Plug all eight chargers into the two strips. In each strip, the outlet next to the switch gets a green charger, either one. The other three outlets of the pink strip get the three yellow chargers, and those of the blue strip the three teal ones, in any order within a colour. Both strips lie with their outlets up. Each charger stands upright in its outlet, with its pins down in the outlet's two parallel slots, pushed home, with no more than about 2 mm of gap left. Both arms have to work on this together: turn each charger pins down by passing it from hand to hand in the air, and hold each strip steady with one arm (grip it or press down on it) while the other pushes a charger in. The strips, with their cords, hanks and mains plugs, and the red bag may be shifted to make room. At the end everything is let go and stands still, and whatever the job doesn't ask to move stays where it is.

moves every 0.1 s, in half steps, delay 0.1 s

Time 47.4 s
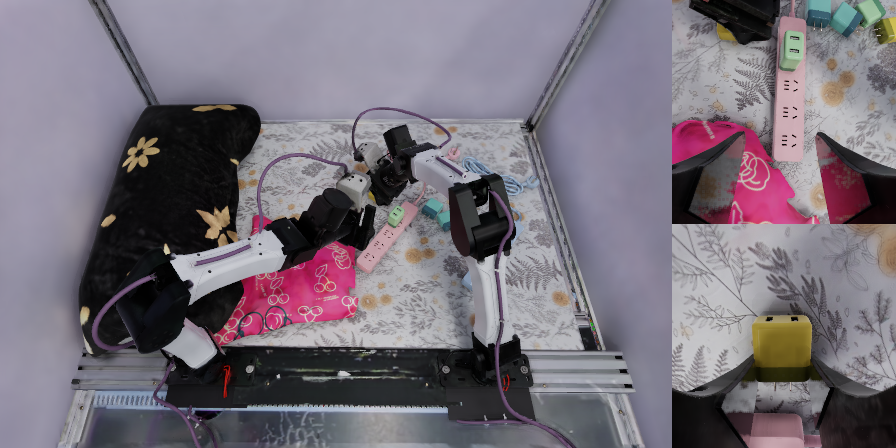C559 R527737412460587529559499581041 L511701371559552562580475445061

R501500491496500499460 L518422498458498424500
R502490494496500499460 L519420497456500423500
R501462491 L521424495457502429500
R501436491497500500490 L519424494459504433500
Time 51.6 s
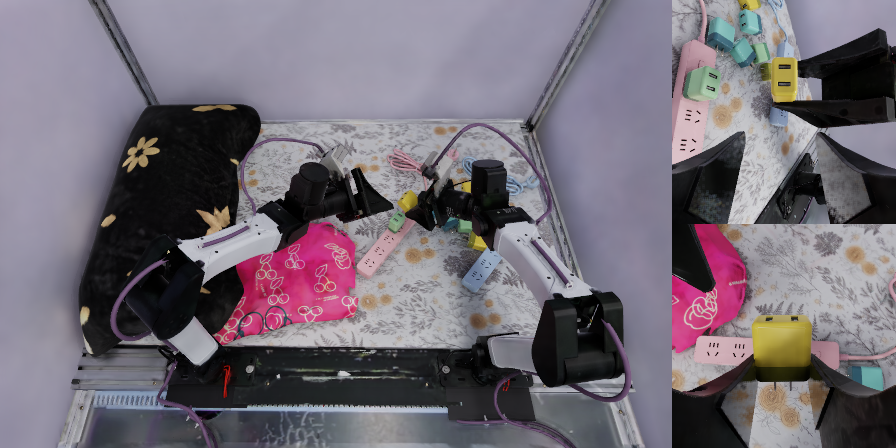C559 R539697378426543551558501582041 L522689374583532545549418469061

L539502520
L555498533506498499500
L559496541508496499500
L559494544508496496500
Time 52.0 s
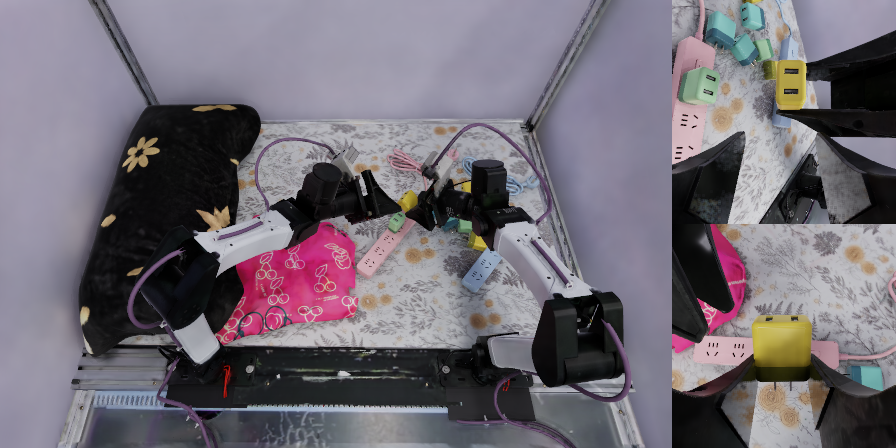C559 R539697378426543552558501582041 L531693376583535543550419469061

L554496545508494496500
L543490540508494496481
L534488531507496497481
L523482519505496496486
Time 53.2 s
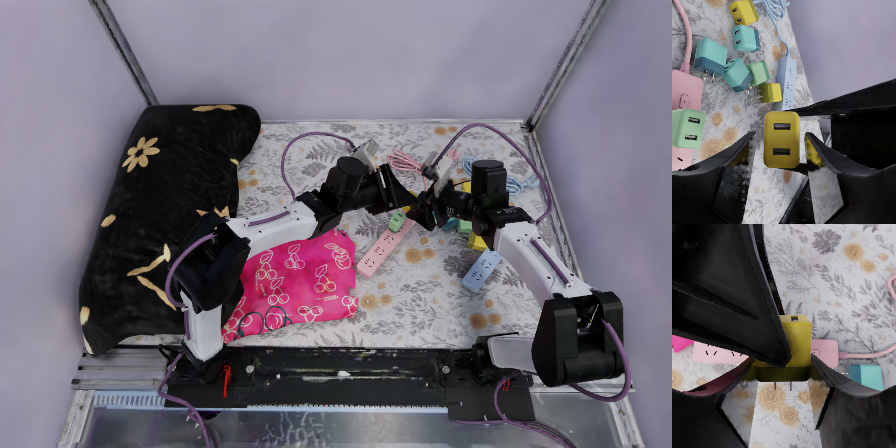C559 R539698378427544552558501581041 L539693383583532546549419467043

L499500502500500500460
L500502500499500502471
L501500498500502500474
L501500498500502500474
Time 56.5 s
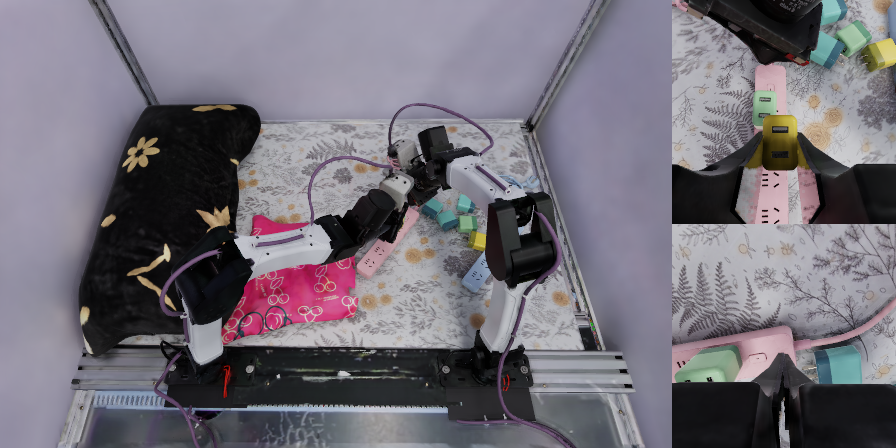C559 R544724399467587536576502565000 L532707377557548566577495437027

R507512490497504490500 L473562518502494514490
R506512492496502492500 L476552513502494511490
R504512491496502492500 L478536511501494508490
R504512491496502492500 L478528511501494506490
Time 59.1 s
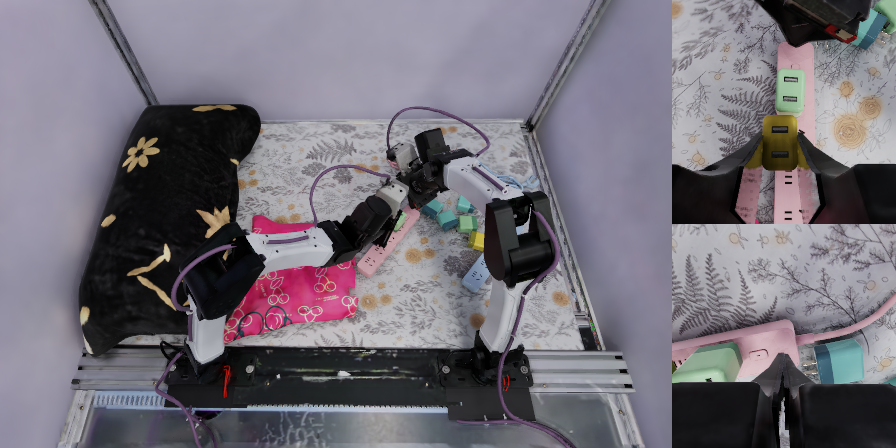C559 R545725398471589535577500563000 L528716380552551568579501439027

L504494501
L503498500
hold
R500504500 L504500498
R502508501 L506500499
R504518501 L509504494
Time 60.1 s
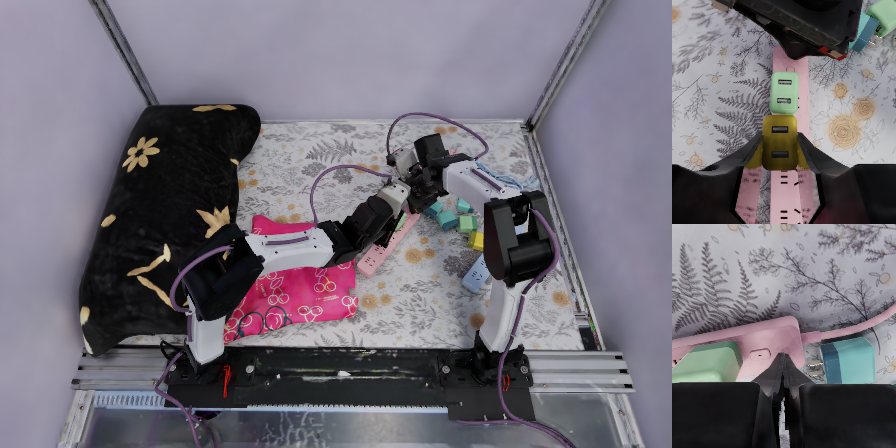C559 R545730396472590532577502563000 L529715379553551568578501438027

R506532499497498498500 L506514495
R507534497 L504514498
R508534496 L504516498
R508534496 L505516496
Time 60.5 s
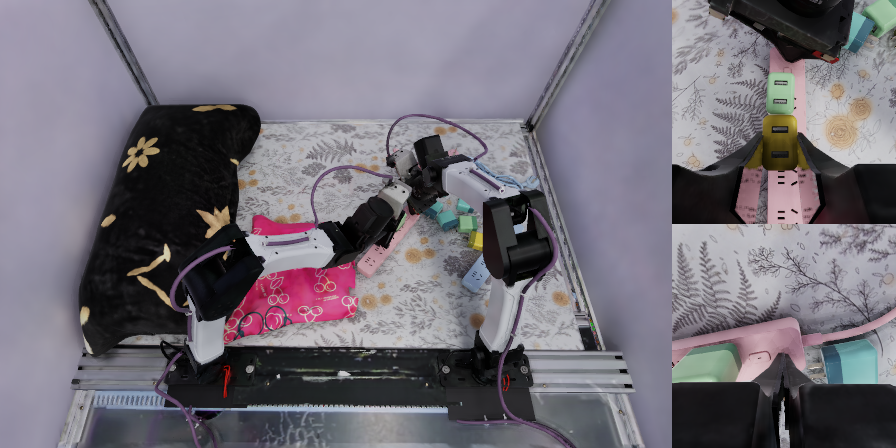C559 R545730396472590533577502563000 L530715379554551568578501437027

R508534496 L502516497
R508534496 L502518497
R508534496 L501520496
R507534497 L496524495
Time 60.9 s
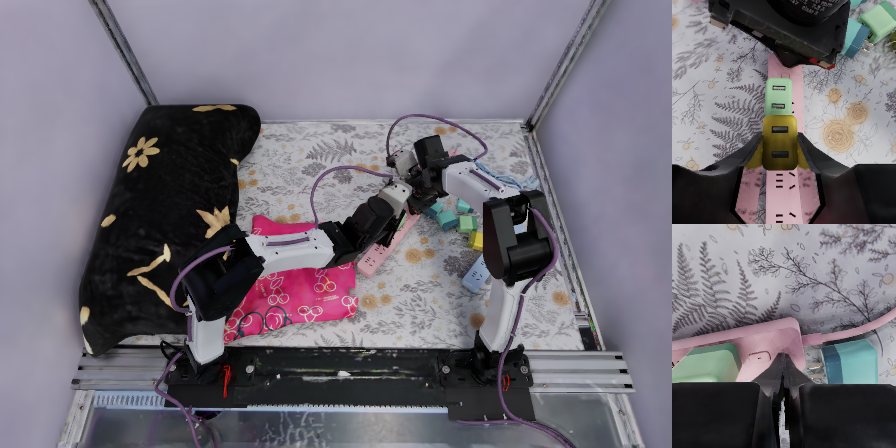C559 R545730396472590533577501563000 L531714379555548568578500437027

R508534496 L496524495
R508534496 L495522497
R508534496 L498516499
R508534496 L498512499
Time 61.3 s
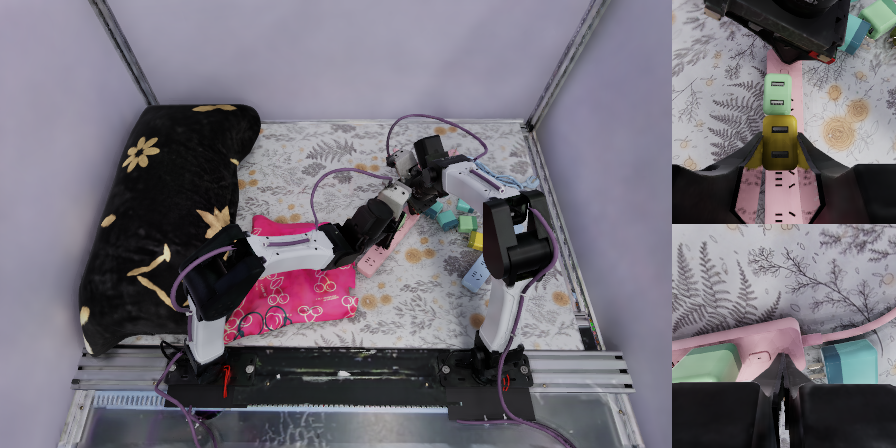C559 R545730396472590533577501563000 L530716378555549568578500437027

R508534496 L498508499
R508534496
R508534496
R508534496
R508534496 L497502500
R508534496 L496502502
R508534496 L496504502
R508534496 L495502504
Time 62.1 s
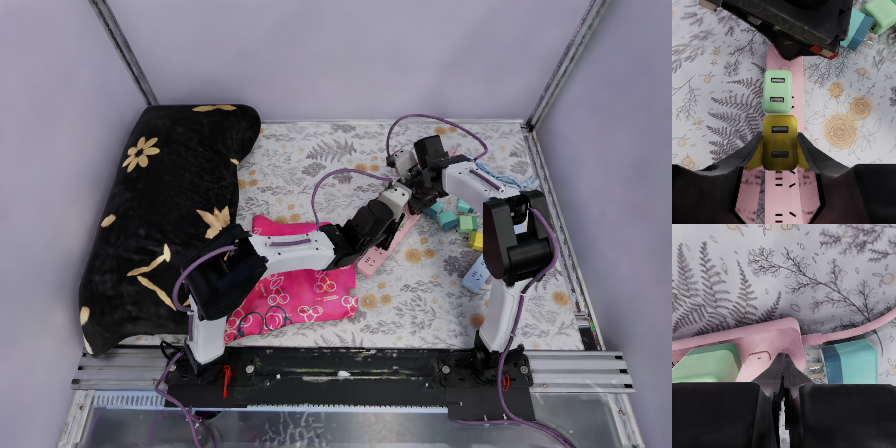C559 R545730396472590533577501563000 L530717378554550567578500437027

R508534496 L494502505
R508534496 L495500507
R508534496 L495498507
R508534496 L495498507
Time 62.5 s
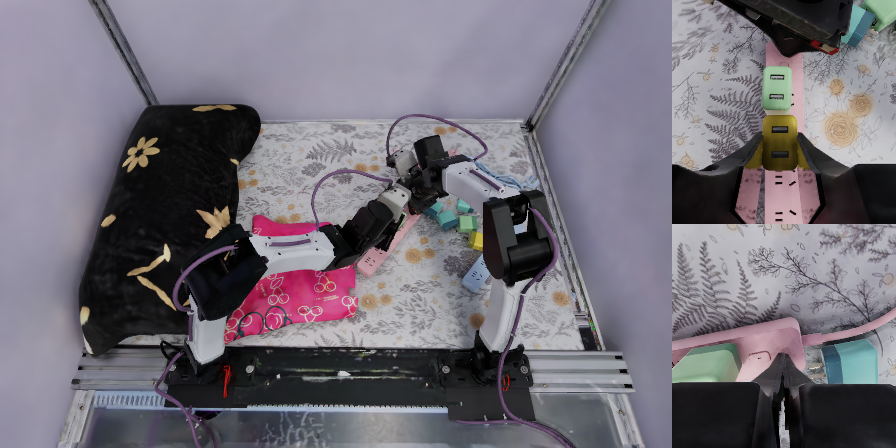C559 R545730396472590533577501563000 L530718378554551567577500437027

R508534496 L495498507
R508534496 L495496507
R508534496 L498496506
R508534496 L499494504
R508534496 L499494504
R508534496 L499496504
R508534496 L499496504
R508534496 L499496504
R508534496 L498498503
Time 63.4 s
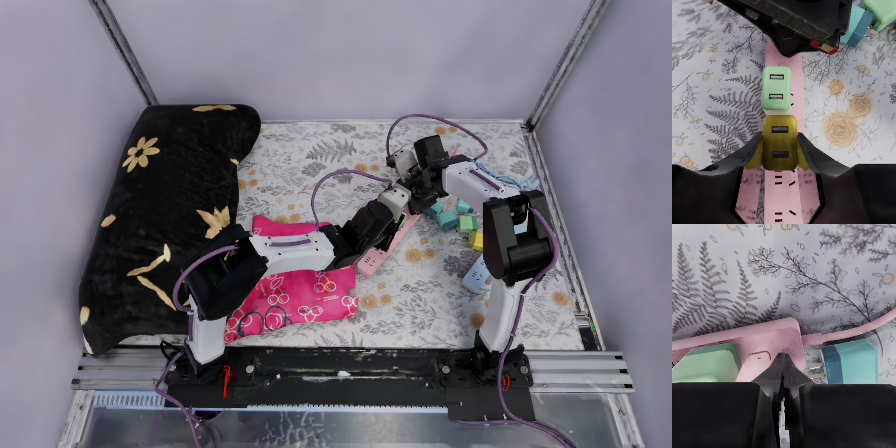C559 R545730396472590533577501563000 L530718378555550567577500437027

R508534496
R508534496
R508534496
R508534496
R508534496 L499498502
R508534496 L499496502500498500490
R508534496 L498498503
R508534496 L498496506
R508534496 L498496506
R508534496 L499496504
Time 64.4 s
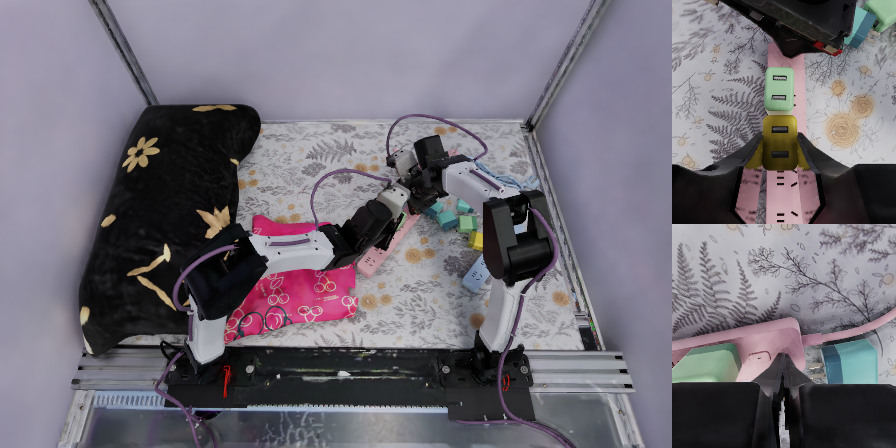C559 R545730396472590533577501563000 L529718379554550567578500437027

R508534496 L500496503
R508534496 L502496501
R508534496 L502496501
R508534496 L502496501
R508534496 L502496501
R508534496 L502496501
R508534496 L502496501
R508534496 L502496501
R508534496 L502496501
R508534496 L502496501
R508534496
R508534496
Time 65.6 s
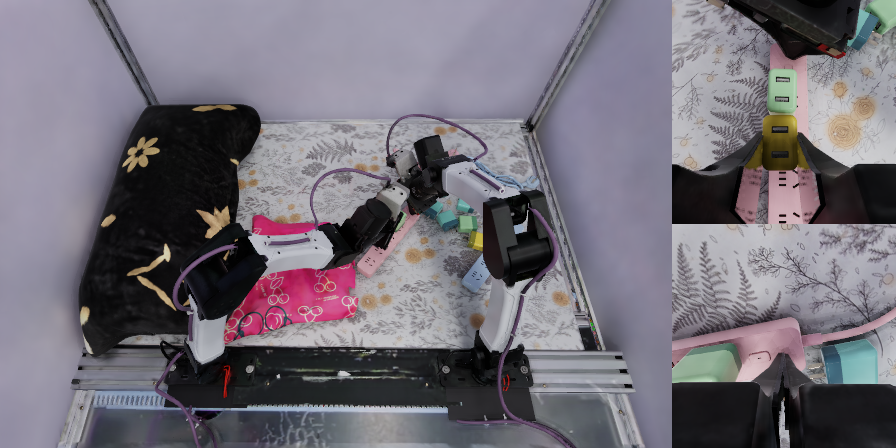C559 R545730396472590533577501563000 L529717379554550567578500437027

R508534496
R508534496
R508534496
R508534496
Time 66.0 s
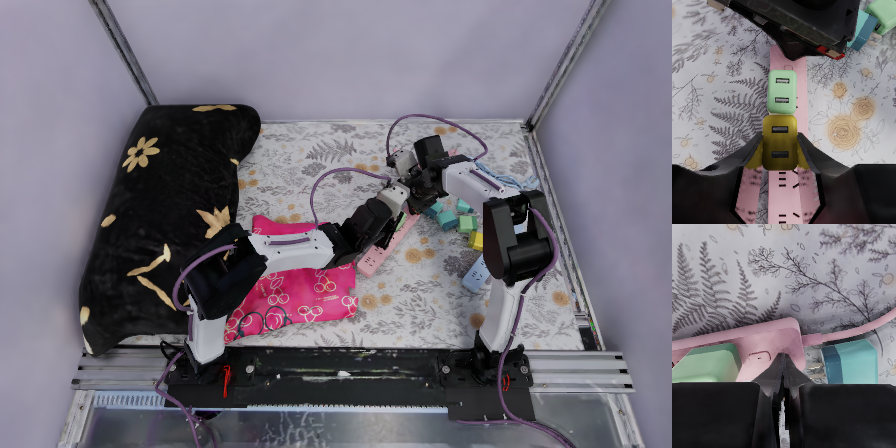C559 R545730396472590533577501563000 L529717379554550567578500437027

R508534496
R508534496 L500500500
R508534496 L502502501
R508534496 L503504502
R508534496 L505508503
R508534496 L507510505
R508534496 L508516506
R508534496 L505518506
R508534496 L505516506
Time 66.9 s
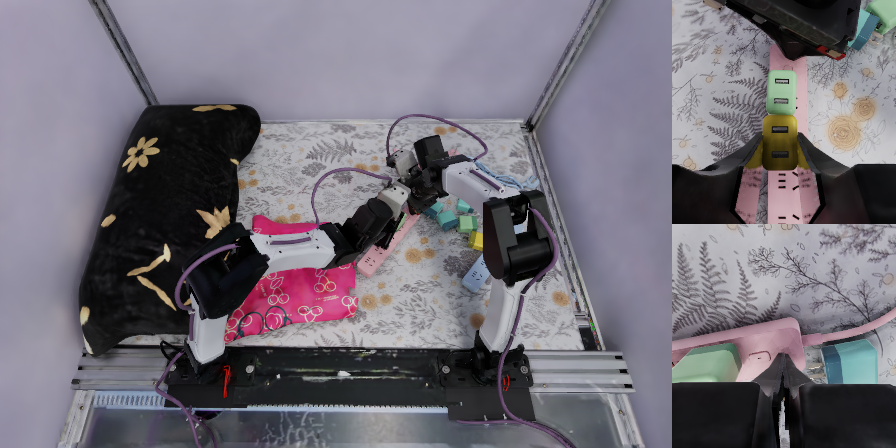C559 R545730396471590533577501563000 L530719379554551567578500437027

R508534496 L505516503
R508534496 L502522501
R508534496 L495538497497500505490
R508534496 L487552491494500508490
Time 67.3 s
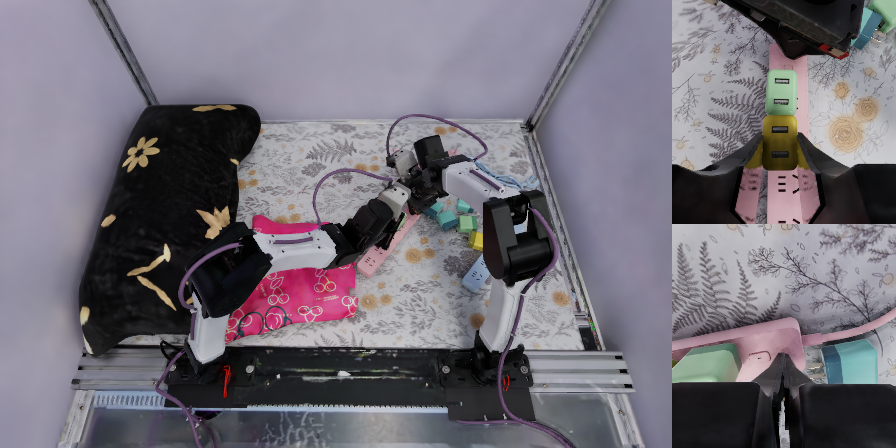C559 R545730396471590533577501563000 L530720380554551567578500437027

R508534496 L473574479489500516490
R508534496 L460598470483500525490
R508534496 L443622455474502533490
R508534496 L424650442467502543490
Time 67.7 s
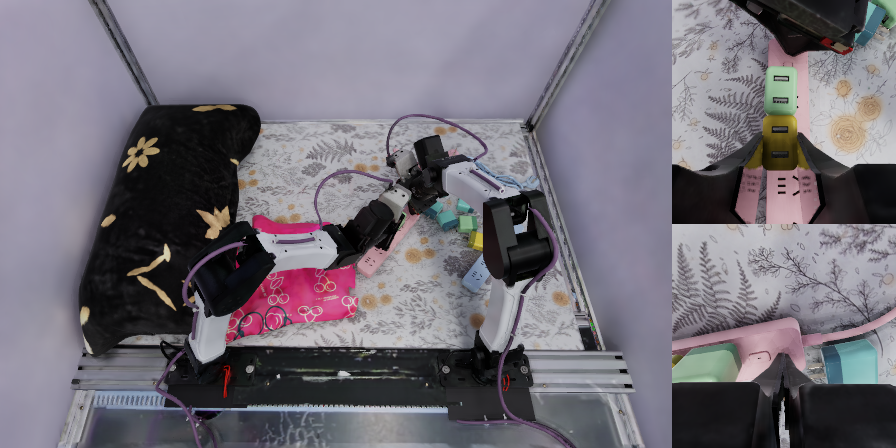C559 R545730396471590533577501563000 L530721380553552567578500437027

R508534496 L402680424458502556490
R508534496 L379710408450502568490
R508534496 L356734392442504579490
R508534496 L333758376434504591490
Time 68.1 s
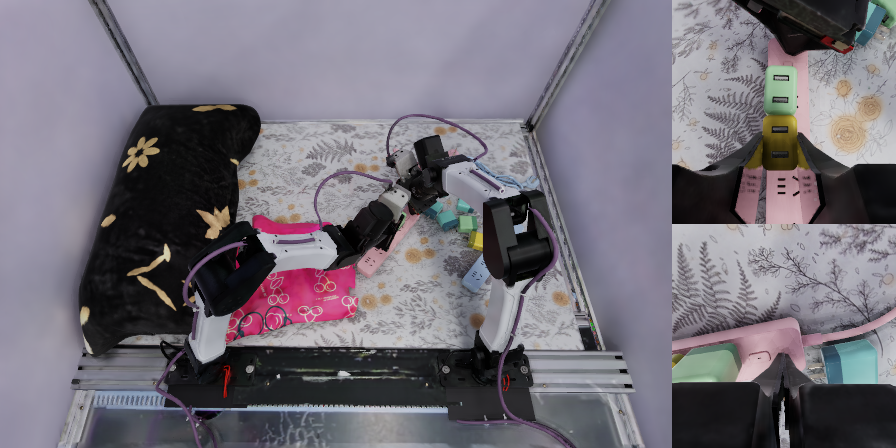C559 R545730396471590533577502563000 L530722380554552567578500437027

R508534496 L326762368432504594490
R510534497495500497500 L500500500500500500490
R510534497495500497500 L500500500500500500490
R510534497495500497500
R510534497495500497500 L497506498
R510532497495500497500 L497506498499500502536
R510530497 L497506498499500502536
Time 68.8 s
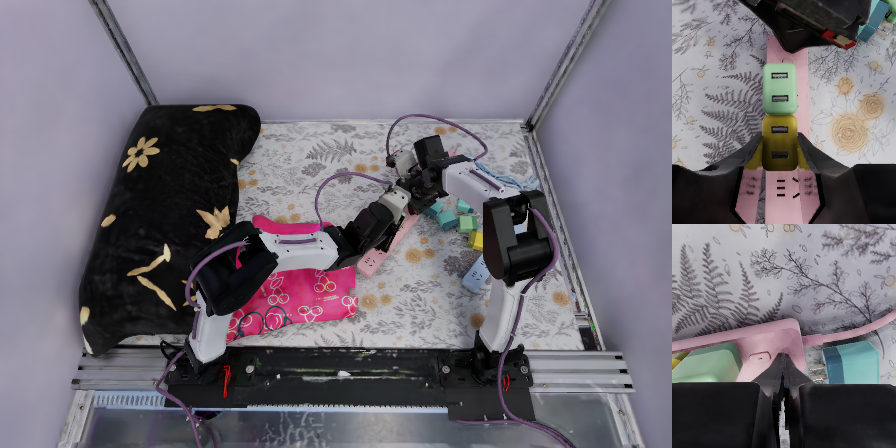C559 R545730396471590533577502564000 L530723380554552566578500437027

R507520497 L498504496499500502533
R506510499497500498500 L498502496
R504490498 L495490494
R504470498498500499500 L494476491
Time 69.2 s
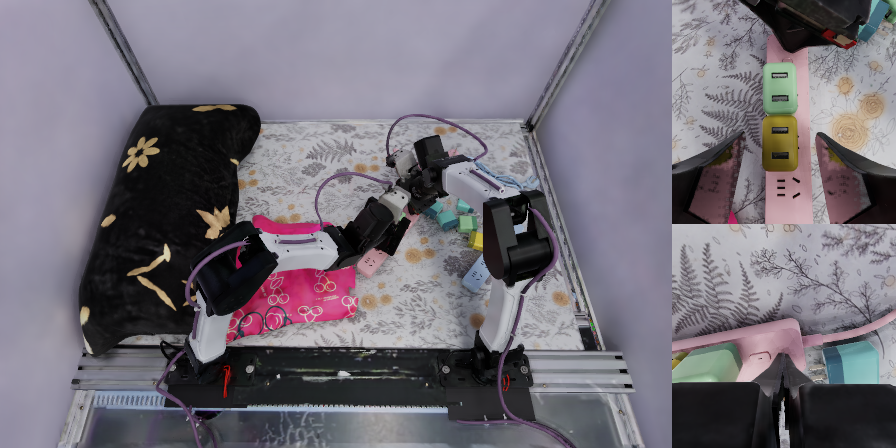C559 R545730396471590533577502564000 L530723380553553566578500437061

R525450488496496495500 L485452480
R547430482495494494500 L477424470
R587422470494486488540 L467400453
R620414462494480484540 L458392441
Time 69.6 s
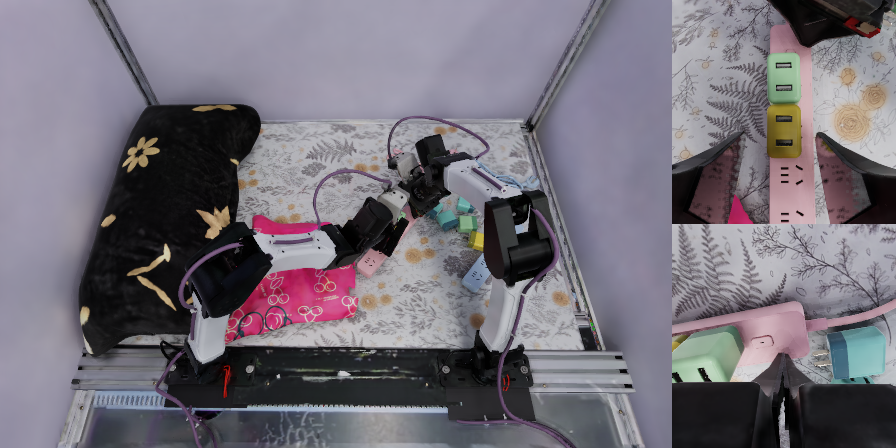C559 R549728392473593525577505564006 L527717378553554566578501437061

R644416447492474480540 L456422440
R652424436489468478534 L458462441
R645442433487466476529 L465504459493498510500
R639454434487464476518 L472526471492498511500
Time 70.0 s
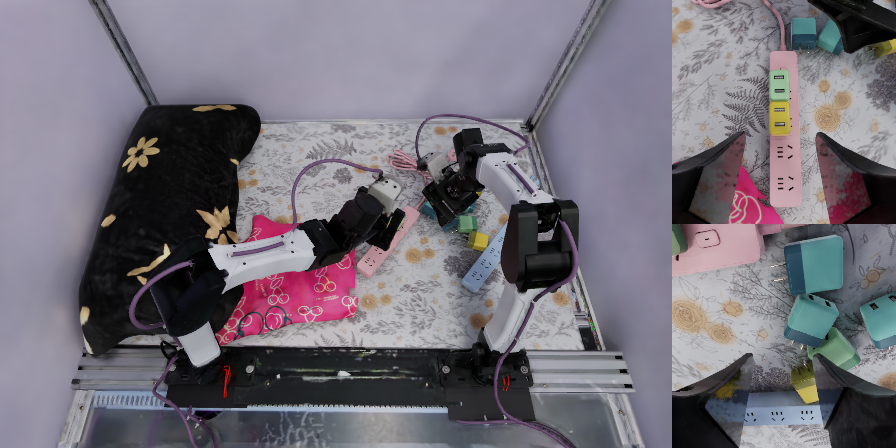C559 R574721383480597515571504570069 L524702372556550567577499437061

R607476448492468480500 L478530480493498510500
R584492461495472482500 L481522482495498507500
R549504476499478487500 L485518482
R528512481500484490500 L487516484
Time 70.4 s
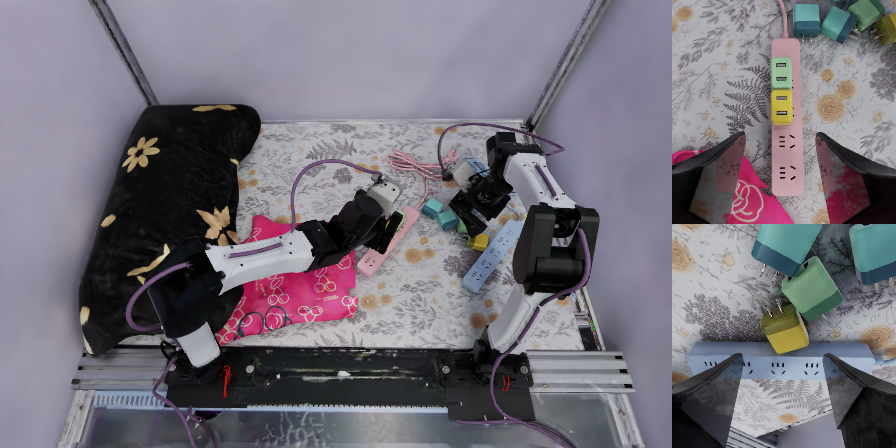C559 R585721378484598509565504576070 L523704371554552566578500437061

R516502491503490492500 L490510486
R514494500505494493500 L496498492
R515486506506496495500 L500492497
R514484505506496495500 L500492500
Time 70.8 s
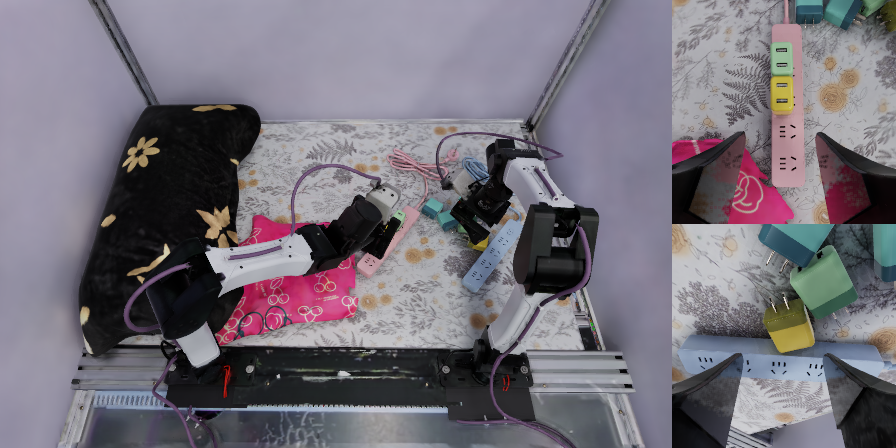C559 R585723376484598507562505578070 L521706369553553566578500437061

R514484505506496495500 L500500500
R514484505506496495500 L500504500
R512484504506498495500
R509486504505498496500
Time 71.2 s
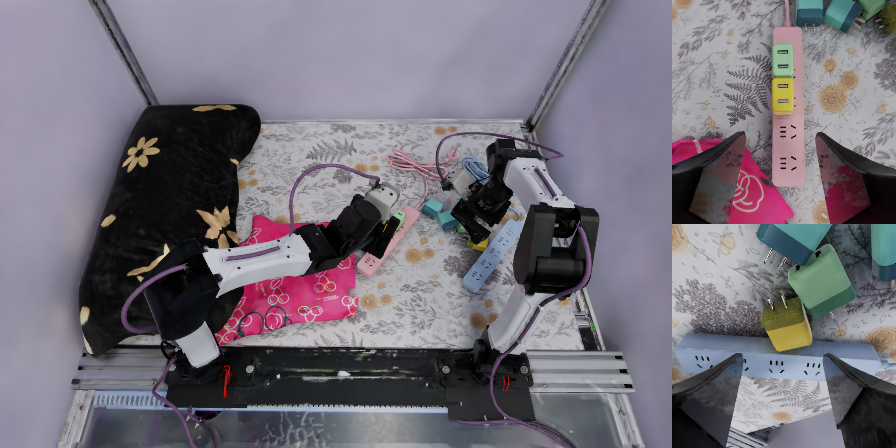C559 R586723376485599508561503579070 L521706369553553566578500438061

R505490503
R502496501
hold
hold
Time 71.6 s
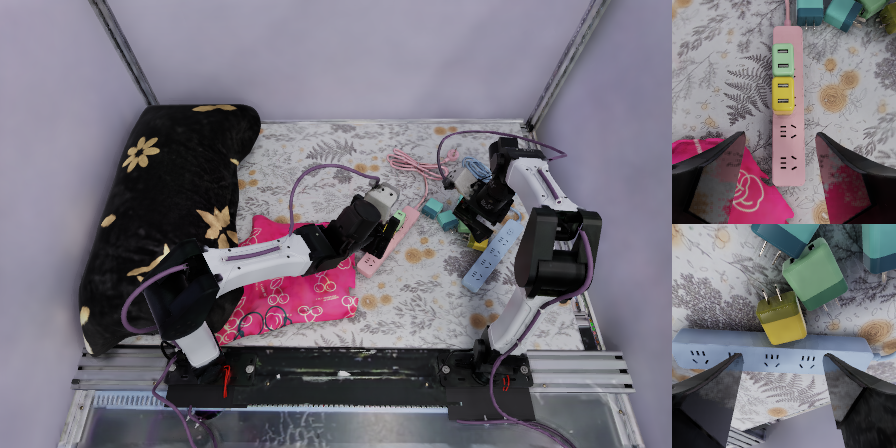C559 R587722376487599509561501579070 L521706369553553566578500438061

hold
R500506500
R498512499
R501528496
R499546492
R499566487
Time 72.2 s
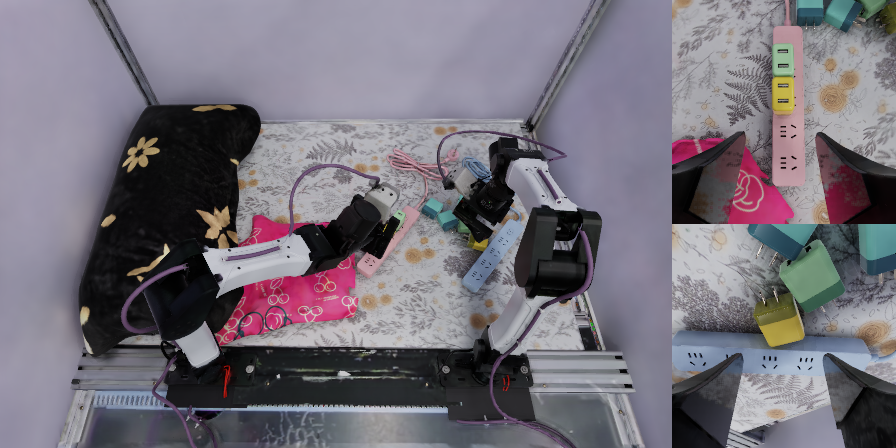C559 R587724376487599510561500579070 L521706369553553566578500438061

R499572492
R500570500
R499568504
R499560504
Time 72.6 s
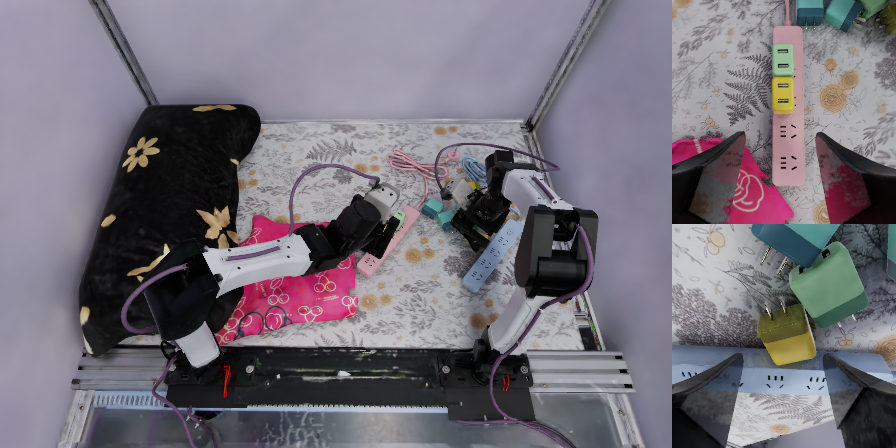C559 R587732375487598511561499579070 L521706369553553566578500438061

R500554500
R498542496
R499532494
R499528492493500503500 L501498496507504505500
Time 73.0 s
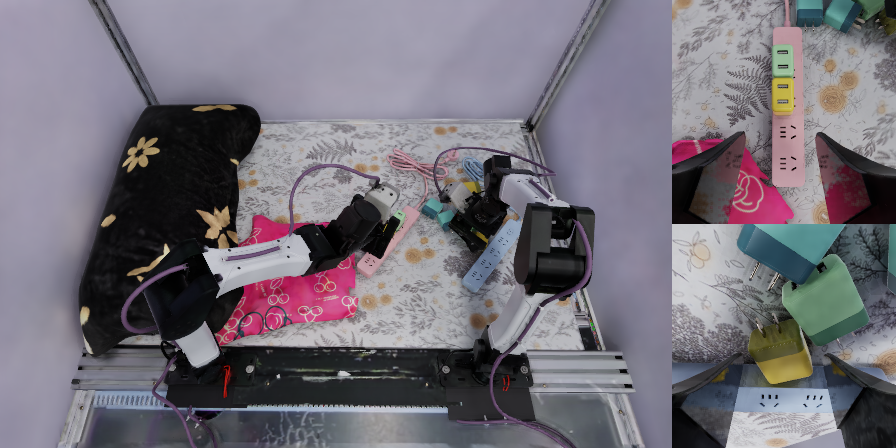C559 R587734376487598513561498579070 L521705369553553566578500437061

R498528489492500501500 L500498493513506509500
R496528488492500501500 L501494484527512521500
R496528488492498501500 L499488480540516530500
R496526488492498501500 L497480476553520539500
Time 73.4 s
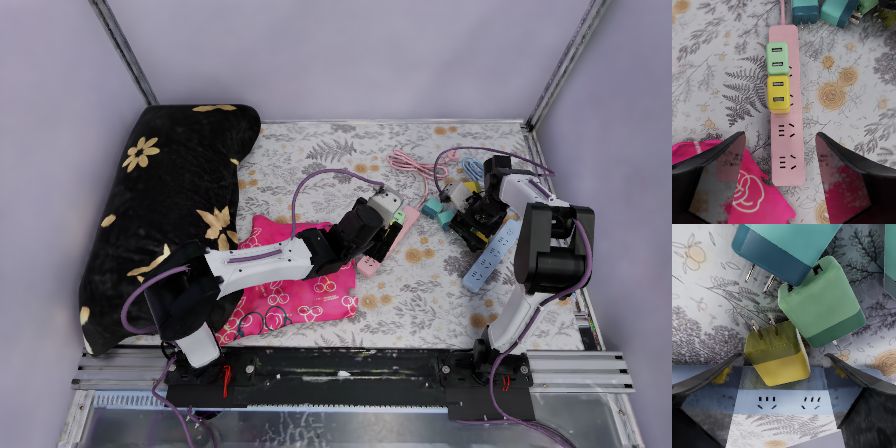C559 R587736376487598512561499579070 L522706366553552567574510433061

R497516490494498501500 L494470477562522544500
R497506498 L490462479567520547500
L490452483572518548500
R498502499499500502460 L490448483573516549500
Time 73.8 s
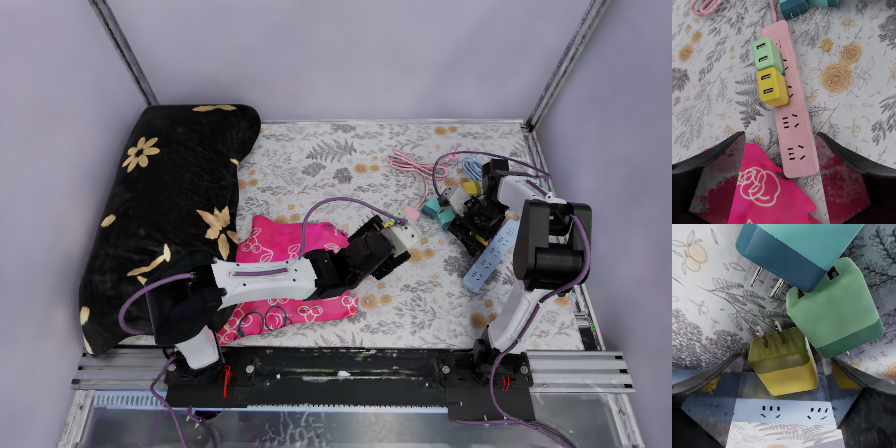C559 R587738375487599510561500579065 L524706359553544573555548431061

R498502499499500502460 L487448484572514550500
R497502498499500502460 L487450481571512552500
R497500498499500502460 L487448481571508555500
R497492498499500502460 L488452479570506557500
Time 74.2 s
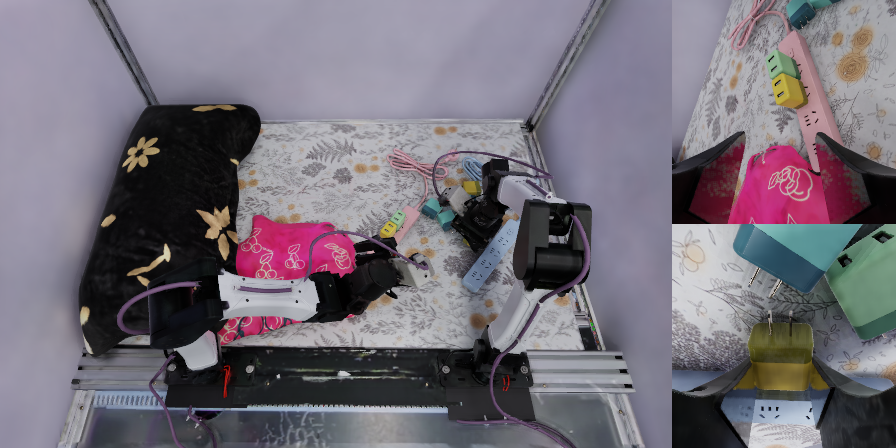C559 R587738375487599510561500580041 L524701354553532579532578447061

R497484498499500502460 L489456478569504558500
R496458499 L488466475567500561500
R494432501 L488476475566496566500
R473402503499508504490 L488480472562494568500
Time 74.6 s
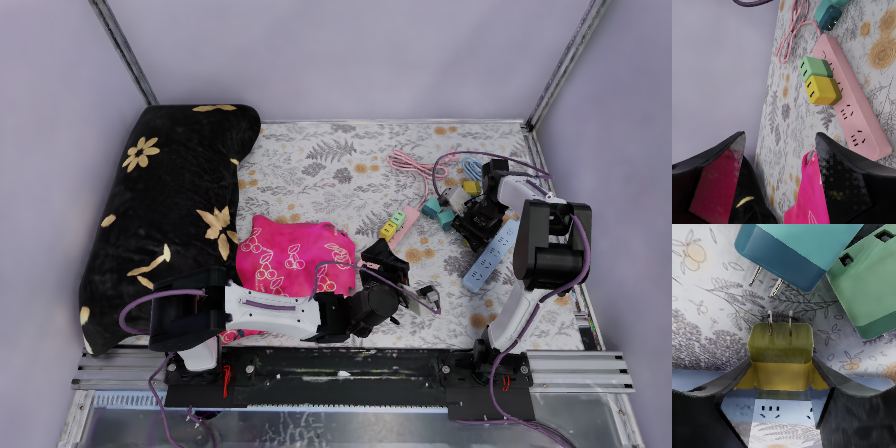C559 R587736374487599507561503579041 L525696348550520584507596473061

R454380510504514505490 L488478472561492567500
R413372502505530511490 L489478478552492558500
R375374491503540517490 L490480483543490550500
R346382480500550522490 L493488503531490536500
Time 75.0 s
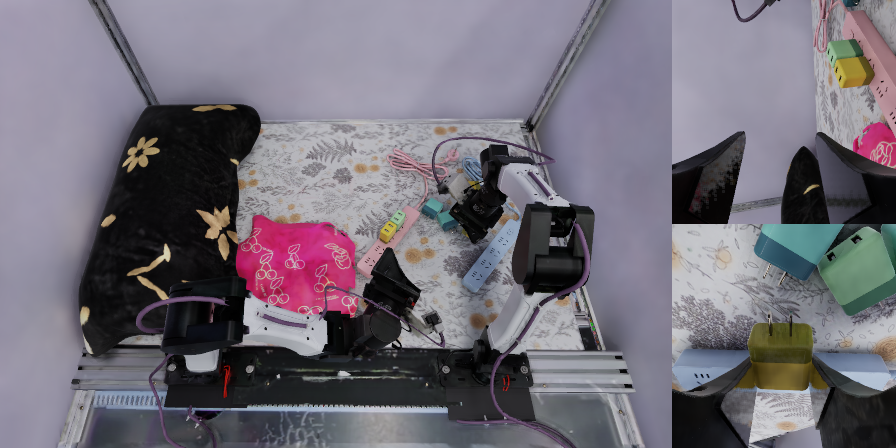C559 R577722376485598509568503573041 L525693343547511588482598497061

R335388475497558525490 L499496519520492527500
R332390475499564526490 L504502532512492518500
R331388477499568526490 L510506539506494512500
R337388479501568527490 L511504537504494508500
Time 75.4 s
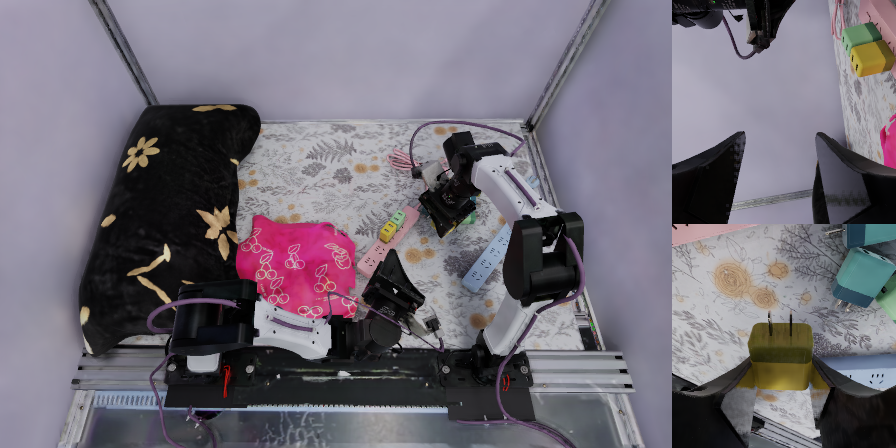C559 R552712372480597511583511555041 L525694346543509590474596503061

R343388480501568527490 L514498529
R373402482500558524490 L516492516
R401416484501550520490 L515492510
R441440490501536516490 L512494511
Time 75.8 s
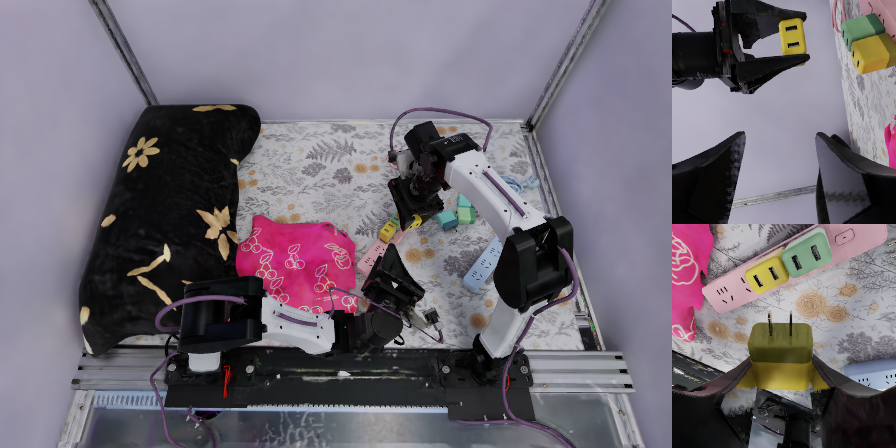C559 R534702370475596515592519535041 L525694348543509590473596503061

R469456495500524510490 L510496510
R484464499503514507490 L510496510
R487464501505508506490 L509496509
R488466504508506506490 L505500506
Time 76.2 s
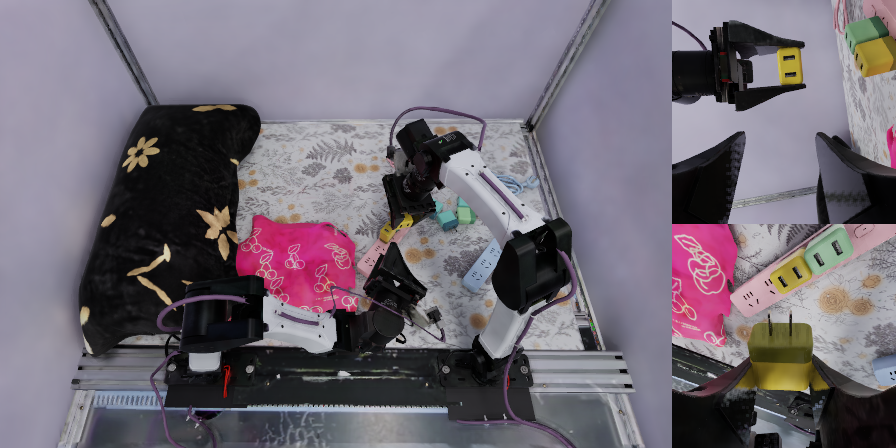C559 R533701370475596515594520528041 L526693349542508590474596503061

R488466504508504506490
R488468504508502506490 L500504500
R492474501508500503490
R497482498
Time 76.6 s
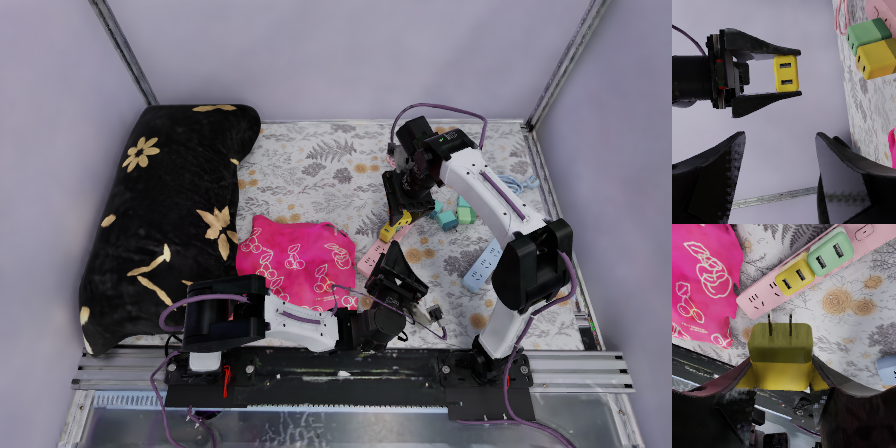C559 R531698371473595517594521527041 L527693349542509590473596503061

R500488497
R501494498
hold
hold
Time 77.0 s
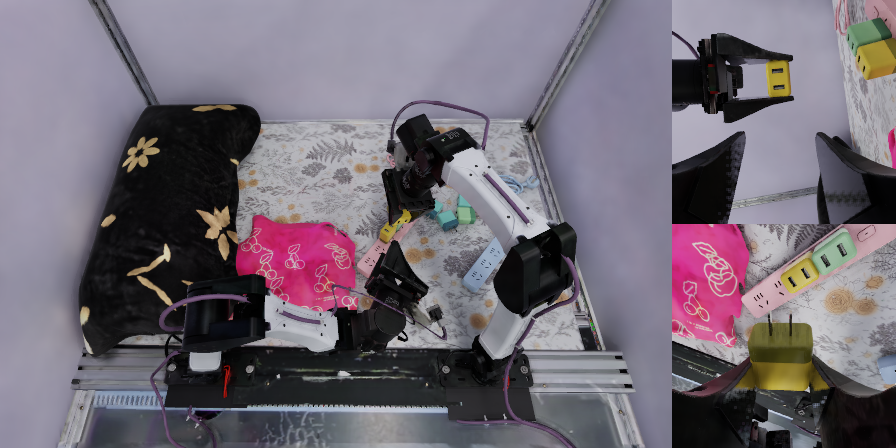C559 R531697370473594518594522527041 L527693349542509590473596503061

hold
hold
hold
hold
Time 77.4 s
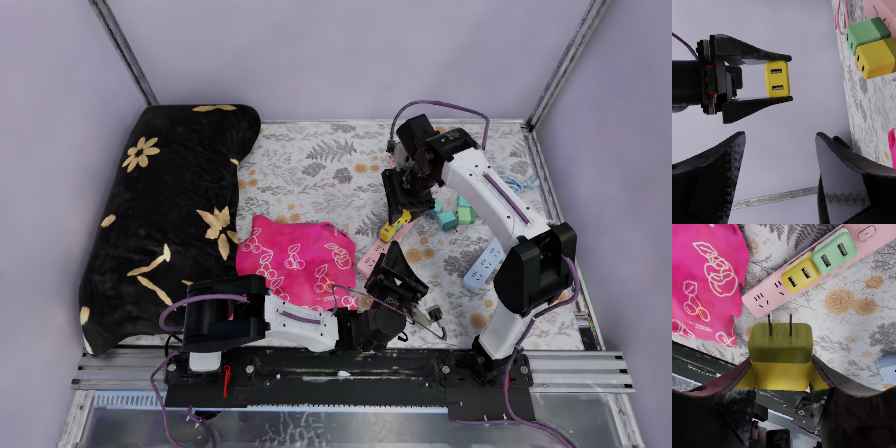C559 R531697370473594518594522527041 L527693349542509590473596503061

L501500506500502497481
L502498511500502497481
L505498528499502494487
L506496543500502490500
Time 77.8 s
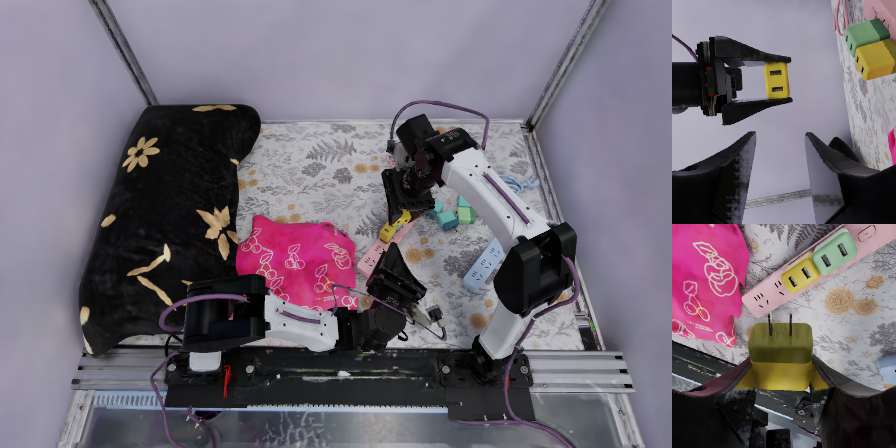C559 R531697370473594518594522527041 L527694351543510590473596503043

L510494548501504488500
L512492545500504486500
L519488533502506487500
L520484524502506487500
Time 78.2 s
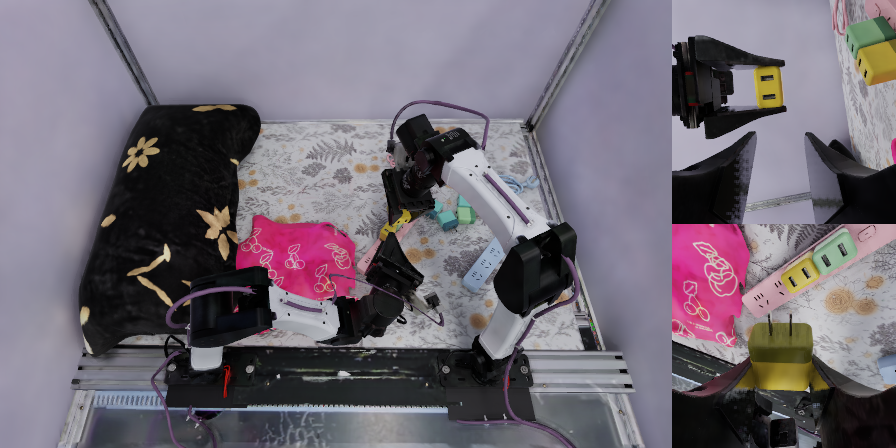C559 R531697370473594518594522527041 L527695358543510590474596502043

L524486529502504487500
L527488538502504490500
L530490551501502491500
L531492556501502491500
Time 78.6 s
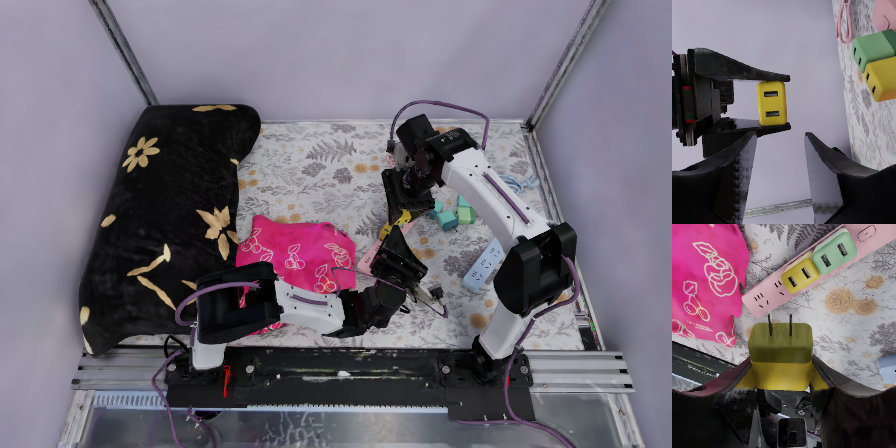C559 R531697371473594520594521527041 L531695363544509589475597502043

L528492547501502491500
R503502492 L520492541502502494500
R501504491 L513494524
R501502491 L510492514
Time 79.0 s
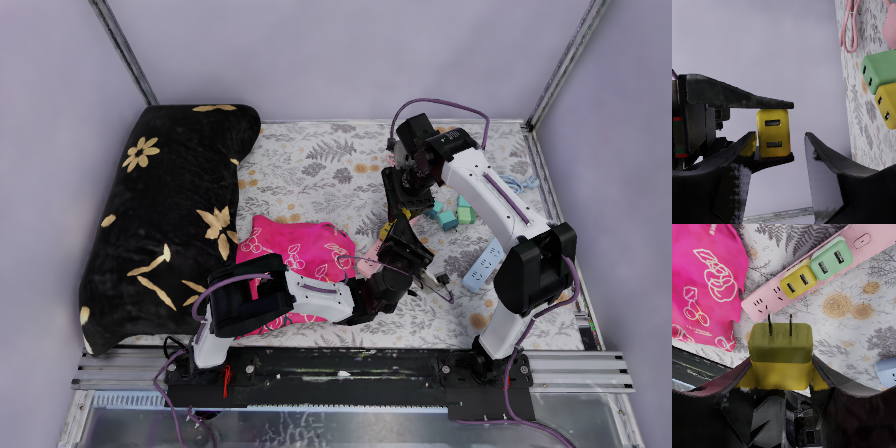C559 R531697371473594520594521527041 L534695368545509589476597503043

R503502492 L505492511
R502502494 L501492508
R501502496 L500494507
L499494509
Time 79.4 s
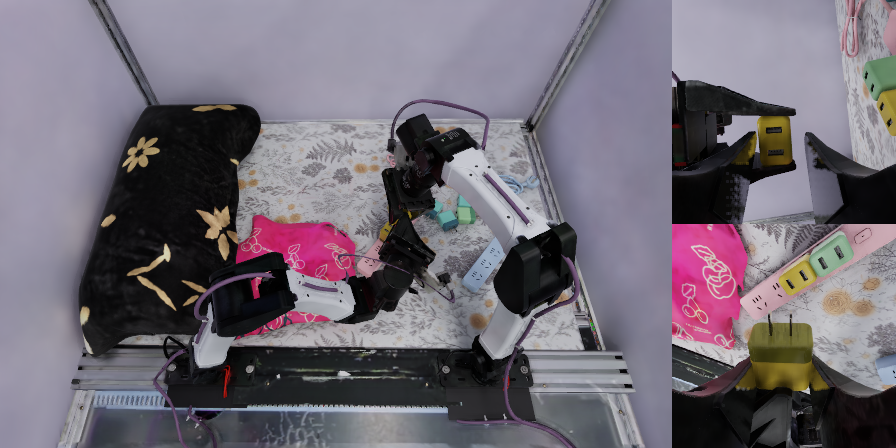C559 R531697370474594519594521527041 L535695369546508589476597503043

L497494508
L497494508
L498492506502498494460
L499492504502498494460
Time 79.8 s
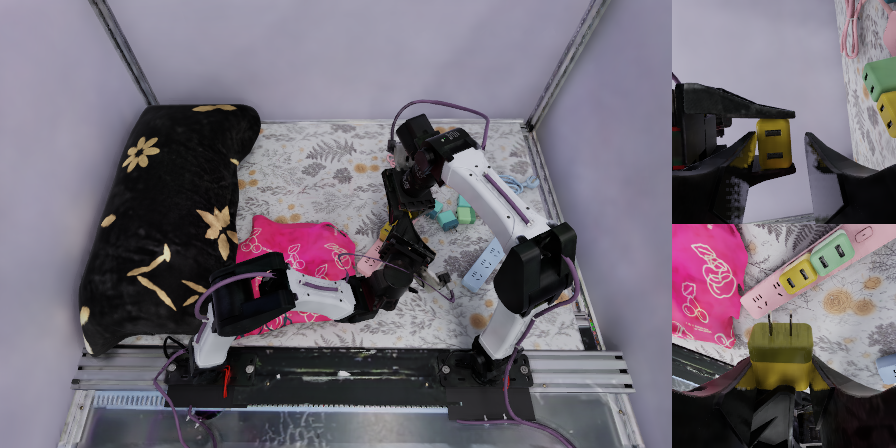C559 R531697370473594519594521527041 L535694369546508588477597504030

L498496503501498496470
L496500502500498497474
L496500502500498497474
L496500502500498497474
L496500502
L496500502
L496500502
L496500502
L496500502
L496500502
L496500502
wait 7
R500500500499500502519
R500500500499500502519
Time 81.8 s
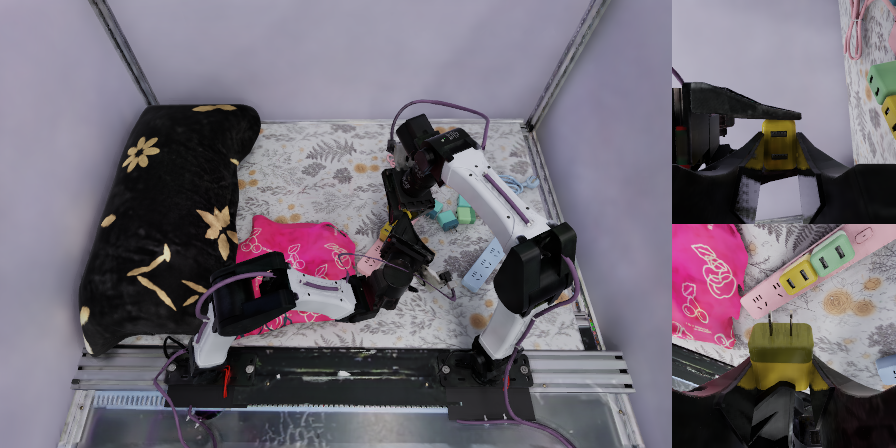C559 R531697370473594519594521527041 L535694369546507588478597504027

R501500498499500502519
R500500503 L503502495
R504502501 L506504492501504508490
R504502501 L506504492501504508490
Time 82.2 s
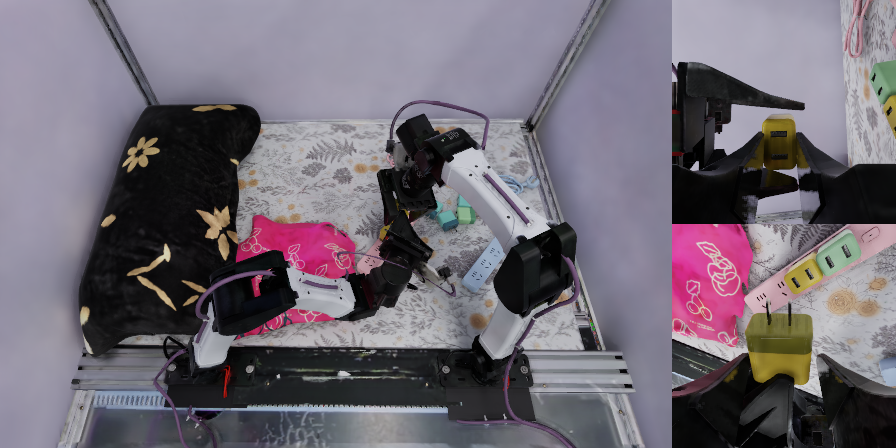C559 R530697370471594518593523528059 L534694371544506589482598502027

R506502502 L506502492501504508490
R508488499 L506504492501504508490
R511474495 L506504492500504507490
R520446489 L506504492501504506490
R525420488 L505502493
R529424503505502496500 L501506496491502496490
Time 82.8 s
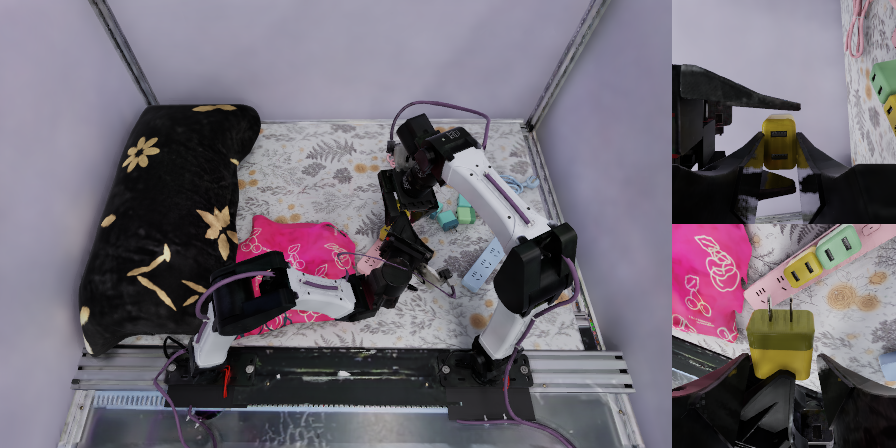C559 R532693368473595516593522528059 L535694370545506589479598504027

R533448519506504495500 L495510497480502486490
R535508551508508489500 L489514492459502469490
R535556583509510484500 L484512489443502453490
R535596617510512478460 L478504487427498437490
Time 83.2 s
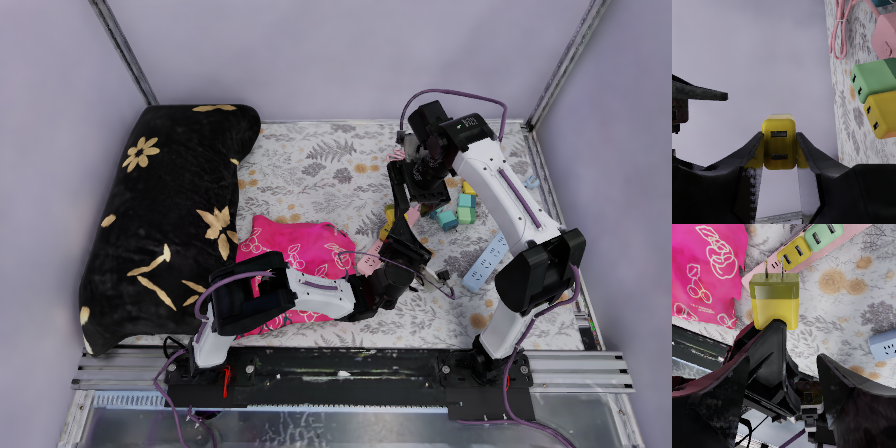C559 R537689369475595517595520526059 L533698369545515588485598491027

R535624642513512478460 L476504486416494429490
R536634647517512475460 L478516487407486427490
R538632648519512477478 L481522485403482430490
R530618631522510479483 L487520481400474430490
